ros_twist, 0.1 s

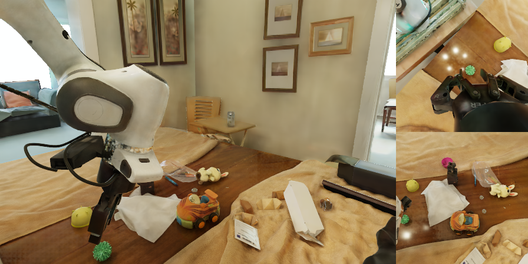R 343 30 80, -28 24 -93, 66 75 0, 58. Camera 203 -447 417, 63 73 -27, 75 -66 -1

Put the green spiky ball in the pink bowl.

twist: {linear: {x: -0.007, y: -0.002, z: -0.029}, angular: {x: 0.04, y: 0.06, z: -0.08}}
gripper: {position: 0.058}
